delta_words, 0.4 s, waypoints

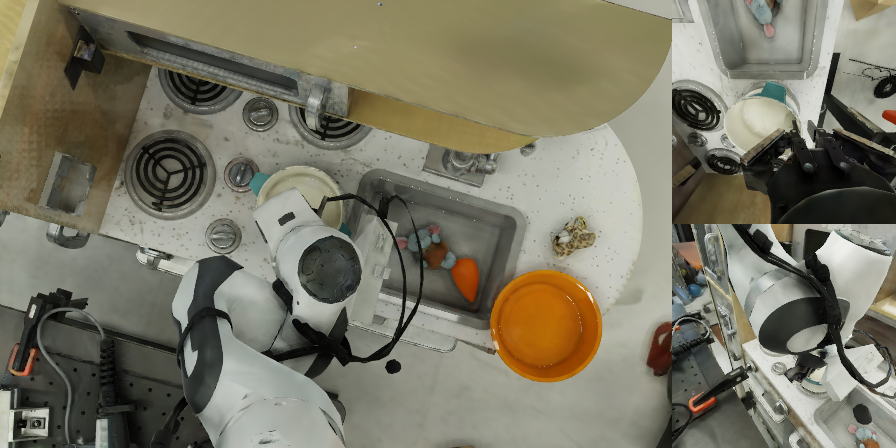R -63 1270 55, -15 98 8, -26 4 -97, 24. Camera 1335, 0 100 8, 100 0 0

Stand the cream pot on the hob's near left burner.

R down 5 away 4 tipaway 1 open 1
